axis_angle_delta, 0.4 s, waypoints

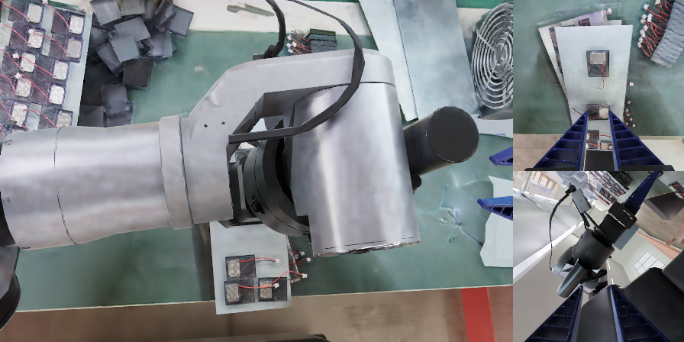R 207 -112 241, 0 100 0, -82 0 -57, 37. L 206 43 54, 1 0 -100, 6 -100 1, 28. Camera 154 199 727, 13 -23 -97, -4 -97 22

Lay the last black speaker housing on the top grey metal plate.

right position: 0.0 0.0 0.0; rotation: 0.48 0.68 -0.55 0.1; gripper: 3.9
left position: 0.1 0.1 -0.3; rotation: 0.92 -0.19 0.33 0.2; gripper: 2.3
